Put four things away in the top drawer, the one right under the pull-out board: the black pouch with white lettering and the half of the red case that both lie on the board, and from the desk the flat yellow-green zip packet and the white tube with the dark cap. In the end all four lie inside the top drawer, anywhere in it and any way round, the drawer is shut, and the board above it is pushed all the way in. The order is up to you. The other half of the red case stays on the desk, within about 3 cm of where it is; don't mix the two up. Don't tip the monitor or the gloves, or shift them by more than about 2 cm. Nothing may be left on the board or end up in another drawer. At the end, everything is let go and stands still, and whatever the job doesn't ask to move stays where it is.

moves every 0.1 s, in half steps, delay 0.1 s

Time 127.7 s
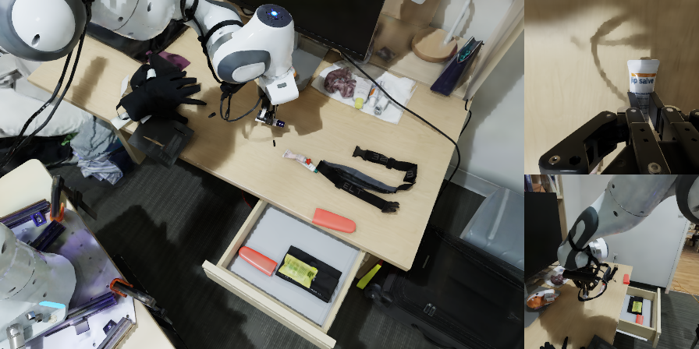C563 R505717404499600500541500591014e419588356

hold
R502506501
R504506501
R505504503
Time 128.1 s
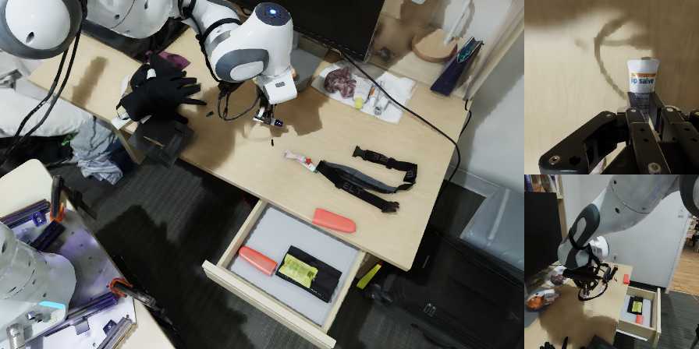C563 R505717403499600500542500591014e418586356

R505504503
R505504503
R505504503
R505504503
R505504503
R502504473501502498490
R499504445503502495490
R497502425505502495490
R487496411507502496490
R480486406512502499490
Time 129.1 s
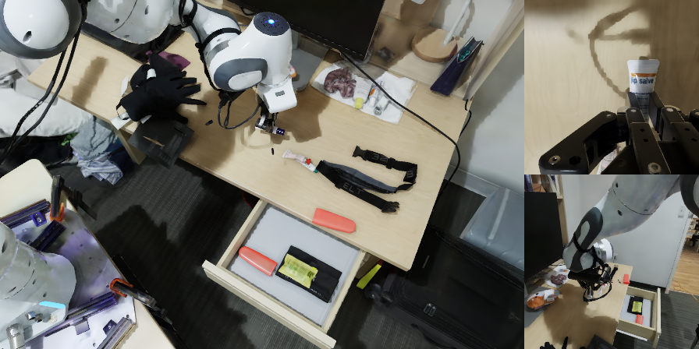C563 R506720395502600499543500590014e418585354

R477480409512502499490
R474478407514502499490
R472478406514500499490
R469480413514500499490
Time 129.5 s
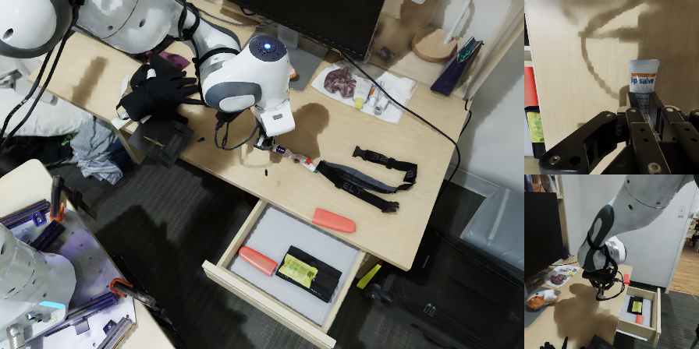C563 R506719381504600501545497589014e419579350

R469482413514500499490
R469484413514500499490
R471484419514500499490
R472482416514500499490
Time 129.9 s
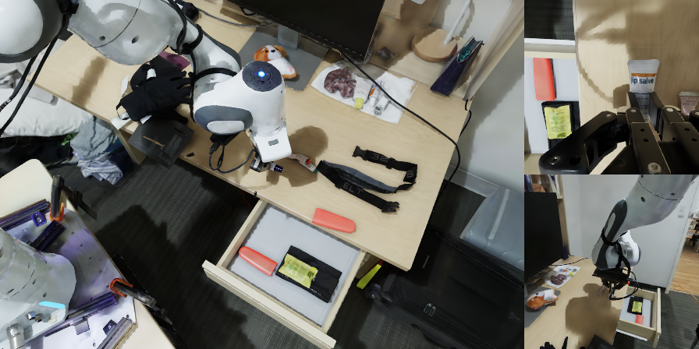C563 R504719367505600505547494588014e420574345

R472482414514500497490
R475482418512500497490
R474482416512500497490
R474480416511500495490
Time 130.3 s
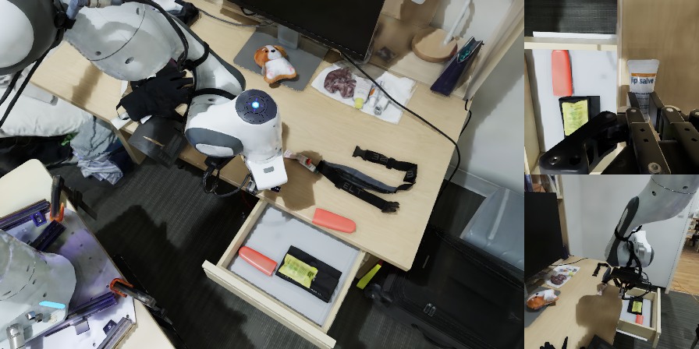C563 R502719353505600508548491587014e423569338

R477482419511500495490
R477488417511500495490
R478494415513500495490
R481498420511500493490
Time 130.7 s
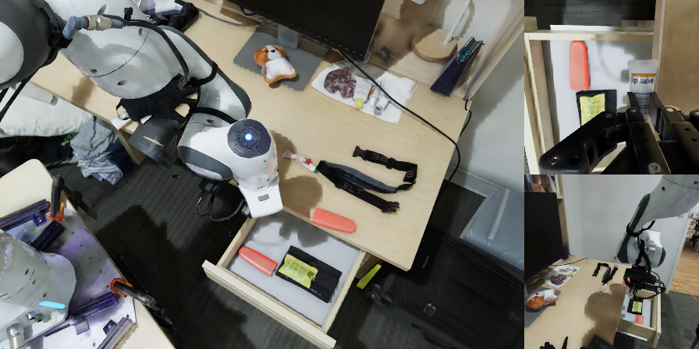C563 R500720338507599512549486586014e426566331

R488522431509500494490
R493542442509500494490
R496552456507500494490
R504572472
